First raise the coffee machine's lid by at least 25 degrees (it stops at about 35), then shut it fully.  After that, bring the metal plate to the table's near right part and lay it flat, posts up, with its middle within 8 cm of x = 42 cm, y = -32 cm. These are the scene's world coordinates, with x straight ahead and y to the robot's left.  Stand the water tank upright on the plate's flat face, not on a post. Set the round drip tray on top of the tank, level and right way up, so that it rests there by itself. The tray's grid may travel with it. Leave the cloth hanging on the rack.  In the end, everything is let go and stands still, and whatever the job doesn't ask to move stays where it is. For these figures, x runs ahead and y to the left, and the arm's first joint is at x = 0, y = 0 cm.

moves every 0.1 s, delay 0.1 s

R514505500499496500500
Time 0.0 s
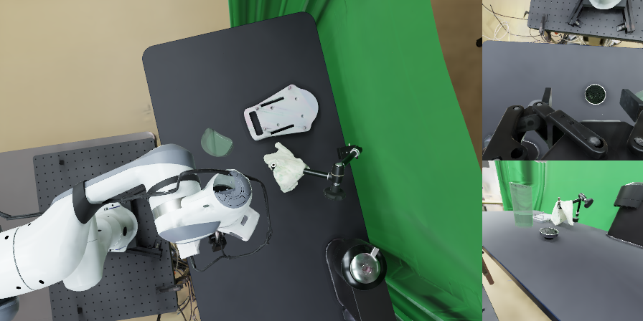C587 R478736217479593469469524592084e380668204

R529509500499493500500
R535511500498491500500
R542512499497486500500
R546511498495481500500
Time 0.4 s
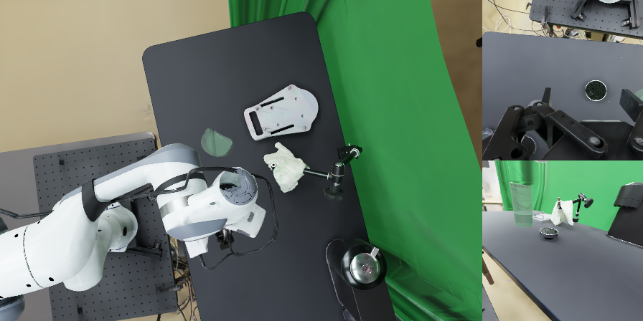C587 R485740217482593467463524589084e384668205

R549510498494477500500
R550510499493475500500
R550510499493475501500
R550510499492475501500
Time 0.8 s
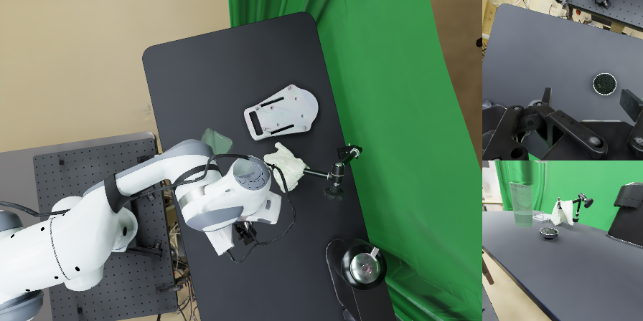C587 R498745217491591459443529577084e393668206

R551510499491475502500
R551510499491475502500
R551510499490475503500
R551510499490475504500
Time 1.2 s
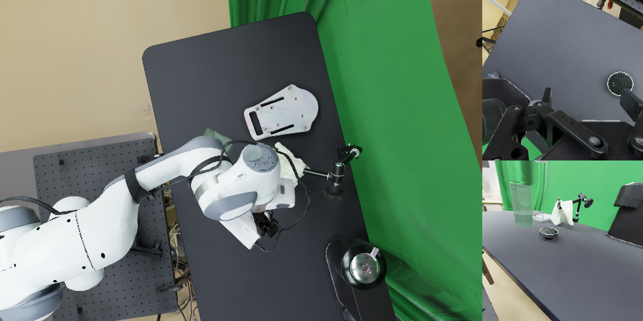C587 R512749216501587450425534557084e401669209

R552511498489476504500
R552511498489477505500
R553512498488477505500
R553512498487477506500
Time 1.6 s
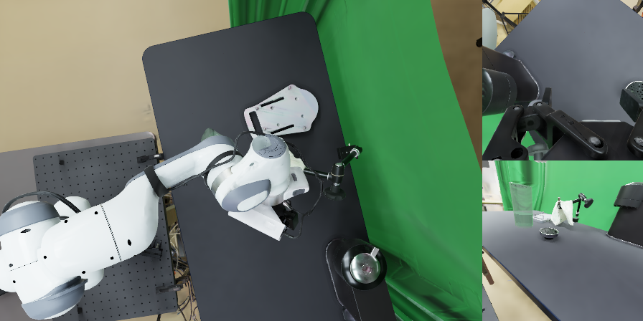C587 R525754215511581443413535534084e410671211

R553512498487478506500
R553512499486478506500
R553512498486479507500
R553513498486479507500
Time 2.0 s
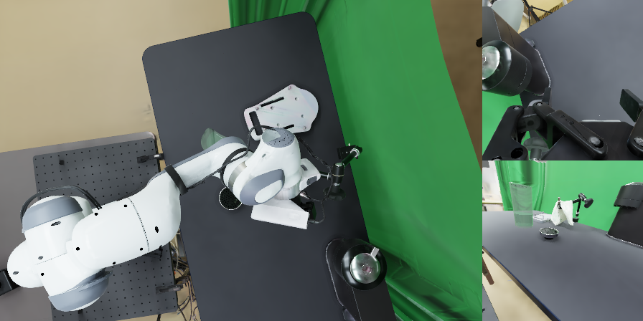C587 R539759214520574435406533508084e420675213

R554513497485480507500
R554514496485480508500
R554514494484481508500
R555515493483482508500
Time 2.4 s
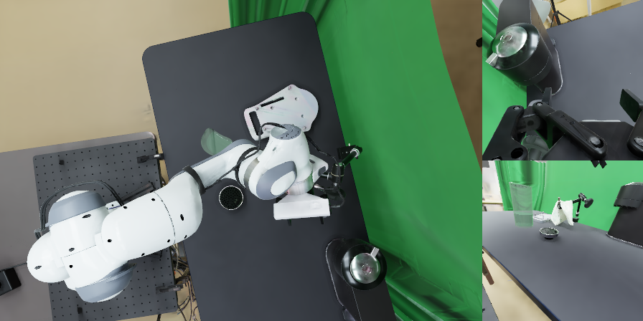C587 R552764213528565429404524484084e430680215

R555515491483483509500
R555516491482483509500
R553516490484485508500
R549514490485487507500
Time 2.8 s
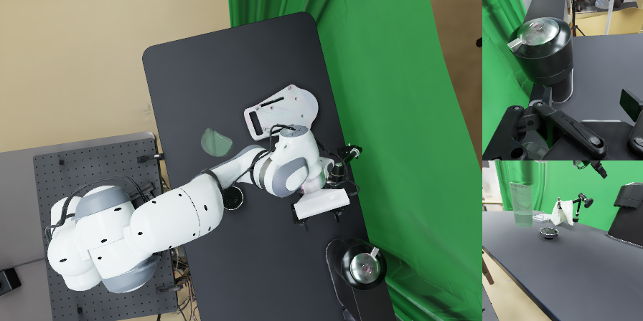C587 R565770210535555424407511465084e439687217

R543512490488490506500
R533506493491493504500
R528504493494495502500
R523502493496496501500
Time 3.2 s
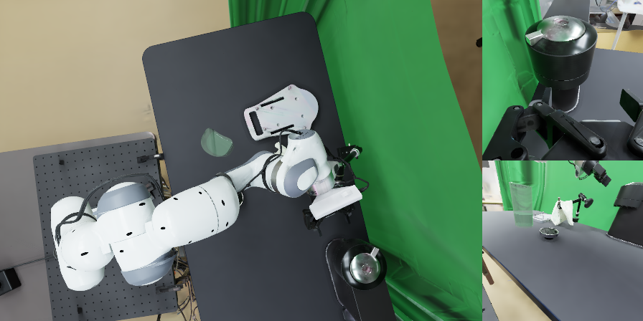C587 R574774207538550422410502457084e446693219

R521502493497497500500
R519502493497498500500
R517502493498498500500
R517502494
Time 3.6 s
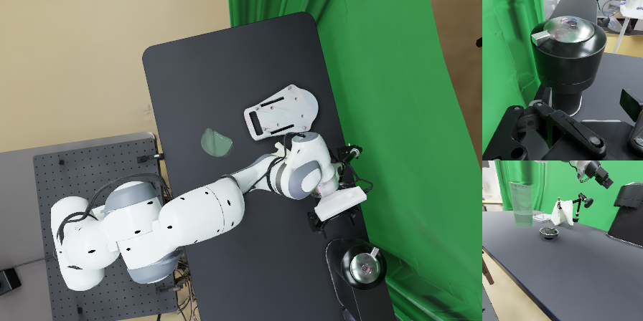C587 R577776205539549422410501456084e448696219

R516501494
R516501493498498500500
R515500494
R513500495
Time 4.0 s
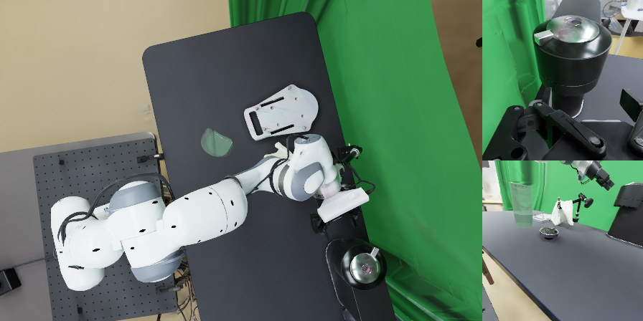C587 R579777203539548421410500455084e450697219

R511499497
R510498497
R509497497
R507498497
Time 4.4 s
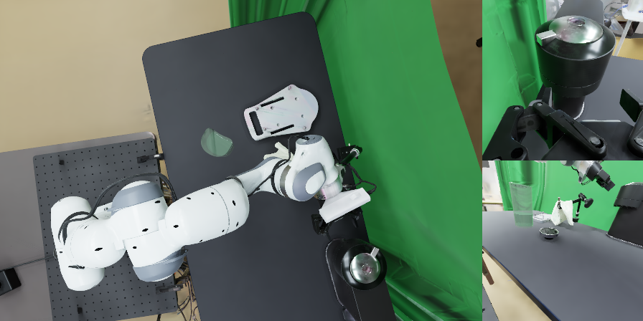C587 R580777203540548421411500455084e450698219

R505499498
R503500499
hold
hold
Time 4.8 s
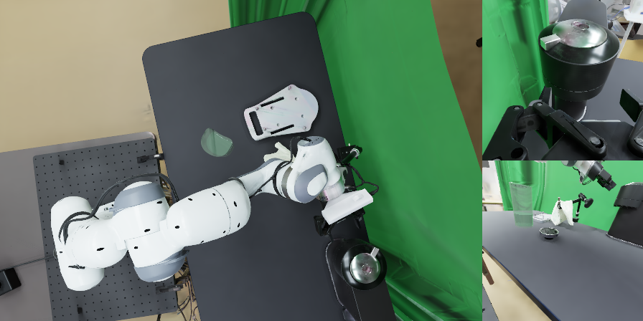C587 R582777202540547422411500454084e451699219

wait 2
R503507494
R507514487
R510521480
R513524476
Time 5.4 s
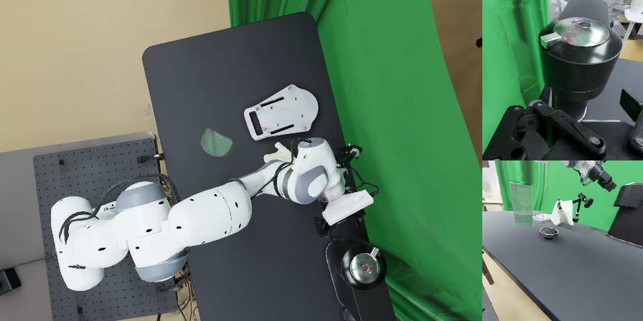C587 R583779200540547422411499454084e452701218

R512520477
R511514481
R509507485
R507502488
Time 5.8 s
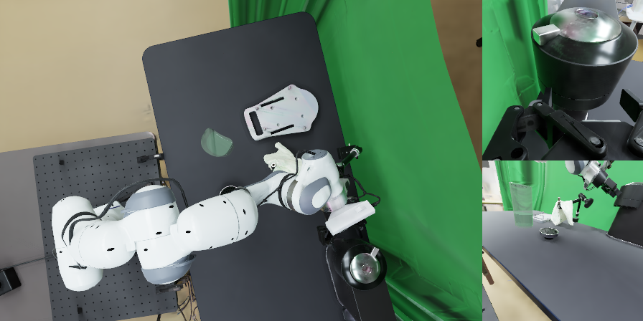C587 R586785193540548422411498454084e455704216

R506500488
R505499488
R505499487
R504499485
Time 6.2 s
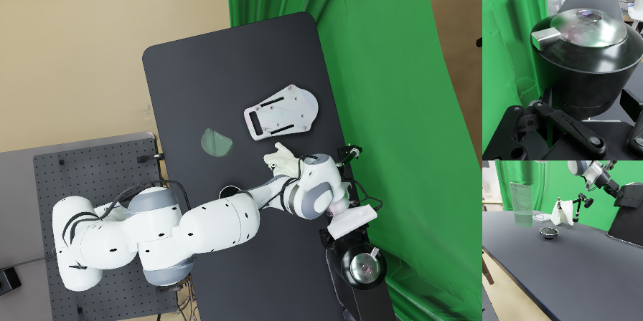C587 R588785191541548422412500453084e456704215

R504498485
R503498485
R503494484
R504491484
R504485484
R504480483500501499500
R504475483
R504470482
R503466482500501498500
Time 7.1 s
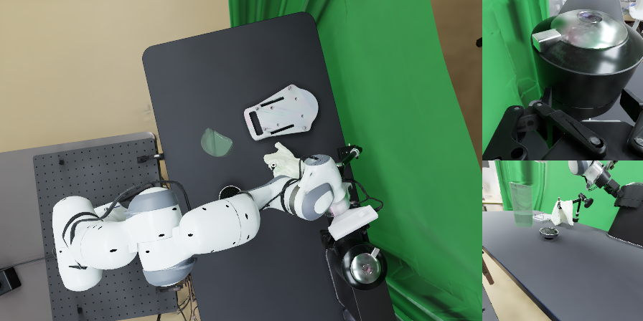C587 R588784191541548423412500453084e456704215

R502463482
R500461481
R500461481
R499461480500502498500
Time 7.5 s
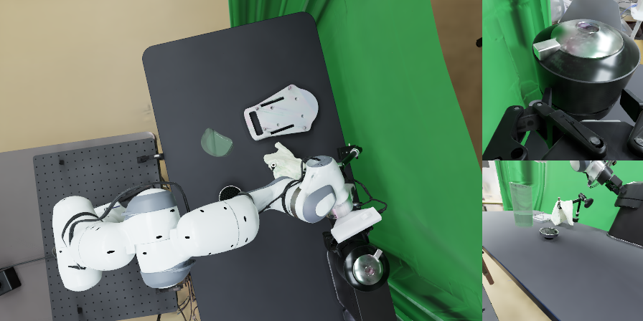C587 R589779190542548423412501453084e455703214

R498462480
R497463480
R497464480
R496470480
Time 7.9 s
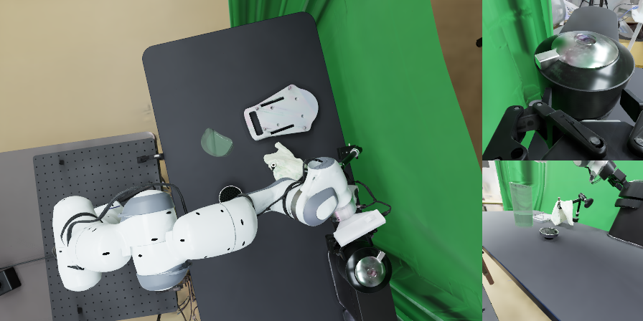C587 R590773189543548424412503452084e453701213

R495475481
R495479482
R495481483
R495482483
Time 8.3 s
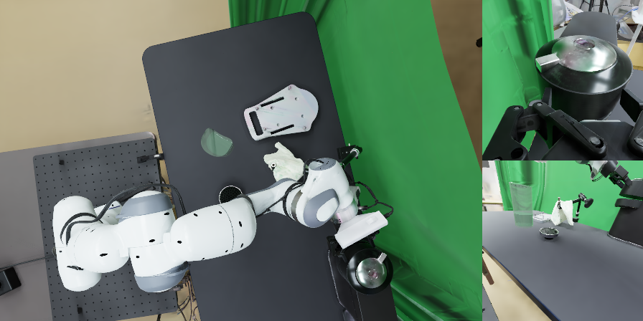C587 R590771189543548424412503452084e453700214

R495482483
R495482483
R495482483
R495489492499504500500
R494496502499505500500
R494504510498506501500
R494513518498507501500
R494526519499506501500
R495535516500506501500
R495538510501505500500
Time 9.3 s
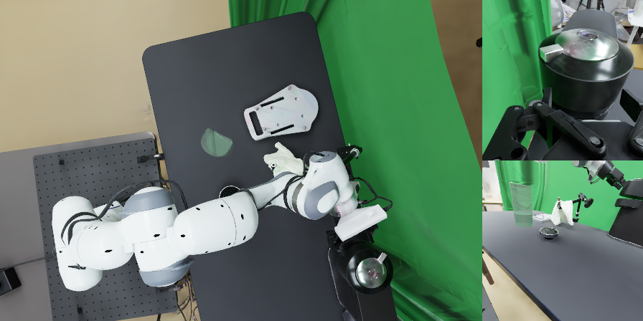C587 R590776194541547422411500454084e455704216

R495538505501505500500
R497528498501505499500
R500519493501504498500
R503508489501504498500
